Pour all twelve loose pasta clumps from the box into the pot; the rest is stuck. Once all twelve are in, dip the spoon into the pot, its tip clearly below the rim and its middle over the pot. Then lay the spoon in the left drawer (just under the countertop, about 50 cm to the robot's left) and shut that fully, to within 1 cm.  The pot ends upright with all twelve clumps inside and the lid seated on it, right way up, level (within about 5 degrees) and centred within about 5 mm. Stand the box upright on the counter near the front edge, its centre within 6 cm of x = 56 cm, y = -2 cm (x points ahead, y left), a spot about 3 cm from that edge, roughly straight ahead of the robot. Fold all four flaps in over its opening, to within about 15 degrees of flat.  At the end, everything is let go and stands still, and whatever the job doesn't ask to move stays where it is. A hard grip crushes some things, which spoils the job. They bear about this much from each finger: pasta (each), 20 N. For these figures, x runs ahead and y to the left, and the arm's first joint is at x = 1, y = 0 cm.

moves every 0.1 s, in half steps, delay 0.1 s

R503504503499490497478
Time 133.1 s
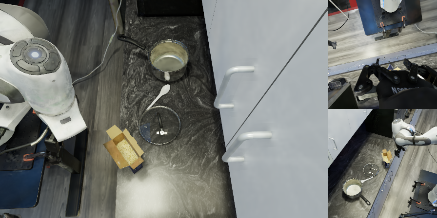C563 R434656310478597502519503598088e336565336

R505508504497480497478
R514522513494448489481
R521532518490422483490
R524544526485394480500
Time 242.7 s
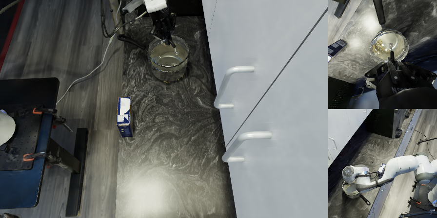C563 R508675411525595481562499578013e385596371

R506532501
R508530501
R511526505
R511522505
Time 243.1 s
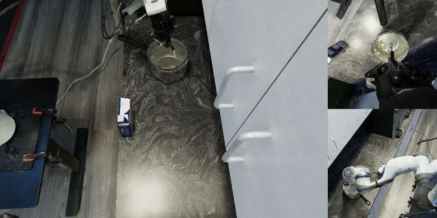C563 R507678411523595480563501578013e386596371

R513520506
R513520506502500495490
R515520505502500495490
R515520506502498495490
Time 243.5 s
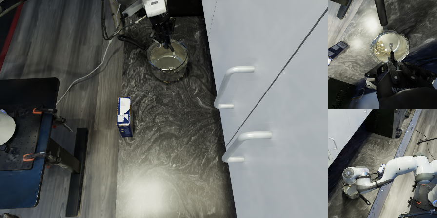C563 R507679410523595480563501578013e386597371

R515522506502498495490
R515520506502498495490
R515518506504498495490
R515514506504498495490
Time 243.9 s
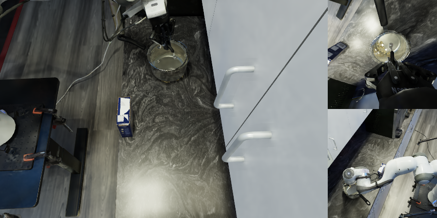C563 R507681410523595480563501578013e386597372

R515512506504498495490
R515512506504498495490
R515512506502498495490
R511510505
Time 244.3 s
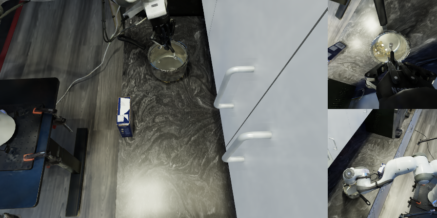C563 R508681411524595480563500578013e386597371

R507508503
R504506502
hold
hold
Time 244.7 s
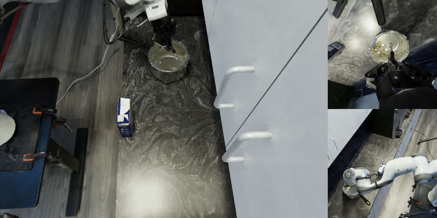C563 R509683411525595481562499578013e387598372

R501496498
R501496498
R501496498
R501496498
R499496497
R499496497
R498496499
R498496499
R498496499500500500536
R498496499500500500536
R498496499500500500536
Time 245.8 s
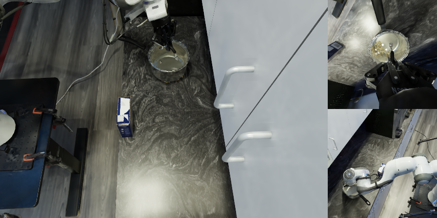C563 R509682411526595481562499578018e387598372

R498504499499500502527
R496510498499500502518
R496514498498500504510
R496514498
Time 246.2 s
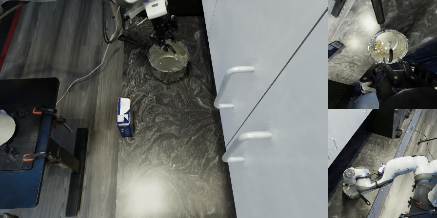C563 R510681411527595481562498578049e386597371

R496512498
R498510499
R498506499
hold
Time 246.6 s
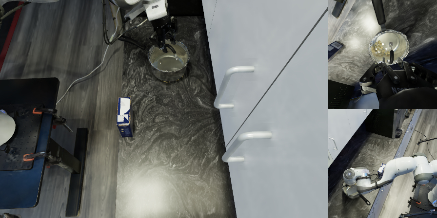C563 R509682411526595481562499578050e387598372

hold
hold
R501496503
R501482503
R501470503
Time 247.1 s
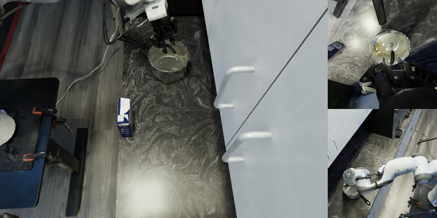C563 R509683411525595481563499578050e387598372

R496442500
R490418498
R478410495
R468410493
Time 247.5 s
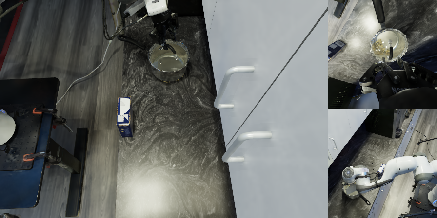C563 R509676411526595480563499577050e386597371

R469438495
R474468499
R478492499
R482506501
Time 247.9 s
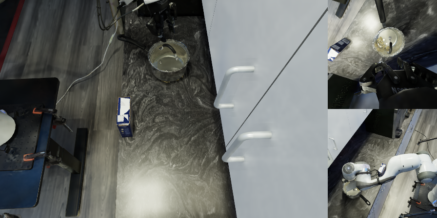C563 R508665410526594480563499577050e383593370

R482506501
R484502502
R486500502
R490496502
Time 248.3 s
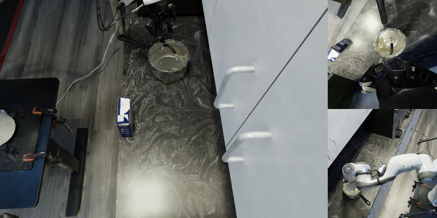C563 R506667409525595480563500578050e383593370

R495496502
hold
hold
R505502504
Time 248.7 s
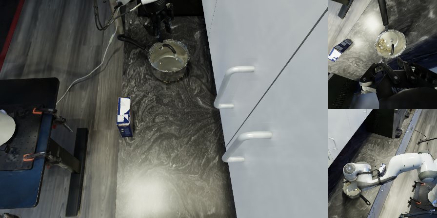C563 R505666409525595480563500578050e382591369

R507504503
R505504502
R505502502
R504502502
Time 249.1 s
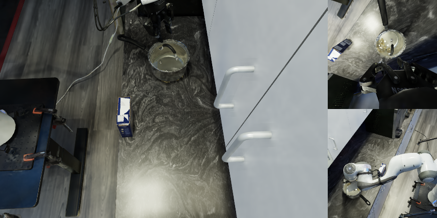C563 R505666410525595480562500578050e382591369

R504502502
hold
hold
hold
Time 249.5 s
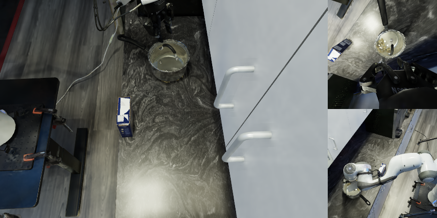C563 R505666410525595481562499578050e382591369

hold
hold
hold
hold
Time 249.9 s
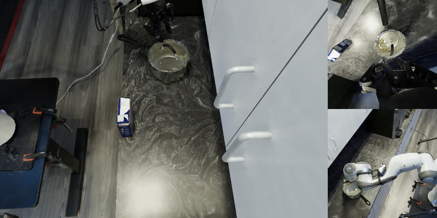C563 R505666410525595481562499578050e382591369

hold
hold
hold
hold
